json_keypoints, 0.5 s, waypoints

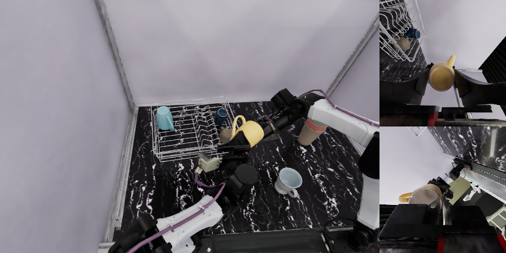R 298 30 243, -30 85 -43, -61 -52 -60, 7. L 280 108 272, 100 3 -3, 3 -1 100, 72. Camera -115 290 836, 64 -3 -77, -5 -100 0
{"right": {"points": [334.2, -71.9, 294.0, 306.2, 37.2, 250.8, 290.1, 23.5, 234.7]}, "left": {"points": [160.2, 104.6, 275.6, 281.5, 107.4, 318.2, 278.8, 108.4, 226.0]}}

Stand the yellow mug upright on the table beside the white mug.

{"right": {"points": [333.6, -72.2, 298.3, 304.4, 35.7, 253.4, 292.5, 25.5, 241.0]}, "left": {"points": [160.3, 103.6, 276.9, 280.8, 107.7, 299.4, 279.5, 108.0, 248.5]}}
